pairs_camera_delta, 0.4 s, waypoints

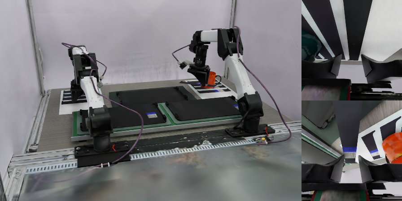R 289 -98 1526, -7 93 35, 39 -30 87, 51. L -396 -16 1474, -1 92 39, 24 38 -89, 68. Camera 565, 0 -93 -38

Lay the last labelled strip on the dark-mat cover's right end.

R: position x=-112 y=-7 z=-27 rotation rx=+5.9 ry=+33.4 rz=+15.8 grip=-10 | L: position x=+0 y=+0 z=+0 grip=+1
